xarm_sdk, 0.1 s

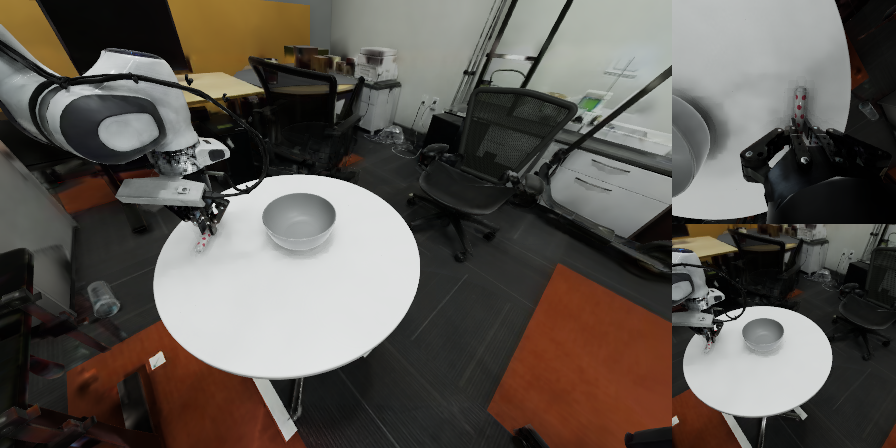R 500 115 16, -1 0 -100, -74 67 0, 17. Camera 439 -377 415, 53 53 -67, 74 -67 6
arm.set_servo_cartesian([499.8, 114.8, 15.9, 179.9, -0.3, -132.3])
arm.set_gripper_position(166)

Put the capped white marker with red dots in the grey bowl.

arm.set_servo_cartesian([499.9, 114.9, 18.1, 179.8, -0.2, -132.2])
arm.set_gripper_position(0)
